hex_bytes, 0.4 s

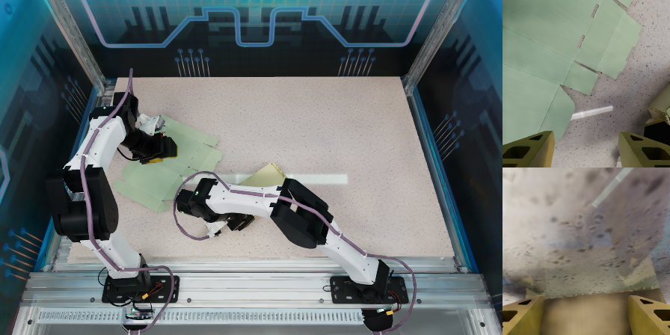R -29 930 397, 39 84 39, -61 -9 79, 56. L -247 822 514, 41 90 16, 91 -42 0, 44. Camera 946, 0 86 50, 100 0 0

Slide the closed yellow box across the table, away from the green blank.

5398909B680D7F37FA66480080080080080080084D
